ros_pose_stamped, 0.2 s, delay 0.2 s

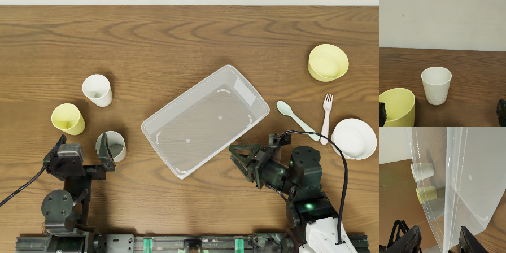R 224 -102 122, 53 76 -38, -32 -23 -92, 33. L 244 255 182, 99 3 -10, 3 -100 5, 93. Camera 35 16 889, 32 -1 -95, 0 -100 1
right_pose: {position: {x: 0.2241, y: -0.1016, z: 0.1219}, orientation: {x: -0.774, y: 0.301, z: -0.133, w: 0.541}}
right_gripper: {position: 0.0329}
left_pose: {position: {x: 0.2442, y: 0.2553, z: 0.1822}, orientation: {x: 0.741, y: 0.029, z: 0.671, w: 0.008}}
left_gripper: {position: 0.0930}

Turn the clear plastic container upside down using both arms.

right_pose: {position: {x: 0.2261, y: -0.0978, z: 0.1191}, orientation: {x: -0.773, y: 0.298, z: -0.139, w: 0.543}}
right_gripper: {position: 0.0316}
left_pose: {position: {x: 0.2458, y: 0.2533, z: 0.1831}, orientation: {x: 0.747, y: 0.028, z: 0.664, w: 0.019}}
left_gripper: {position: 0.0863}
